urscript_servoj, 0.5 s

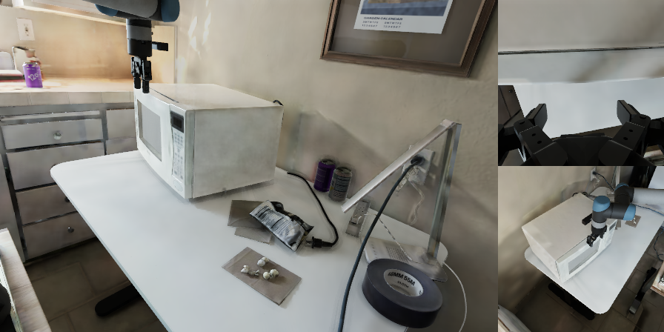R joints -154 -63 64 -92 -90 38, 558 422 325, 0 0 -100, -20 -98 0, 84. Camera 51 -521 490, 71 59 -38, 67 -73 11
servoj([-2.6876, -1.0919, 1.1251, -1.6003, -1.5707, 0.6569])
rq_move(2)

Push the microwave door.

servoj([-2.6610, -1.1238, 0.9617, -1.4073, -1.5707, 0.6829])
rq_move(1)
